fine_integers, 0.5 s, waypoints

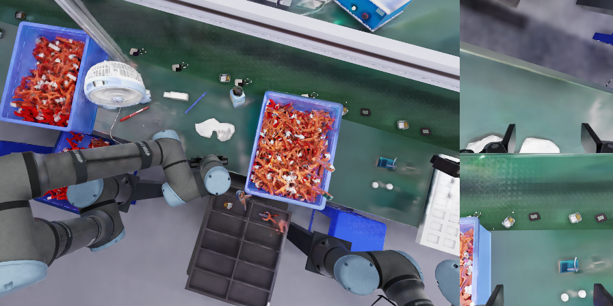R 375 -528 422, 47 2 -88, 0 -100 -2, 88. L 241 129 81, 28 30 -91, -39 91 18, 68. Camera 149 1 1008, 15 4 -99, 29 -96 0
37521,-52755,42212,-30282,65,-7633,8759,24086,12873,8072,-5108,27391,3494,6757

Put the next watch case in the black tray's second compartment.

37522,-52756,42216,-30282,66,-7634,8760,47109,18169,8834,-5786,30708,-1193,6804
